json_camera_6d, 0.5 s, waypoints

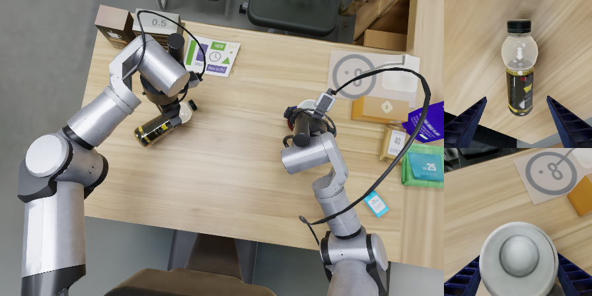R 284 -112 833, 29 -50 82, 89 45 -4, 90. L -177 -117 795, -12 17 98, 54 84 -8, 91. Camera 908, 0 -11 -99
{"right": {"position": [0.284, -0.112, 0.833], "rotation": [0.348, -0.743, -0.572, 0.893, 0.448, -0.040], "gripper": 0.090}, "left": {"position": [-0.177, -0.117, 0.795], "rotation": [0.832, -0.520, 0.193, 0.542, 0.836, -0.084], "gripper": 0.091}}

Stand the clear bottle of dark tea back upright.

{"right": {"position": [0.284, -0.112, 0.833], "rotation": [0.347, -0.743, -0.572, 0.893, 0.448, -0.041], "gripper": 0.050}, "left": {"position": [-0.186, -0.094, 0.884], "rotation": [0.827, -0.526, 0.197, 0.549, 0.831, -0.084], "gripper": 0.092}}
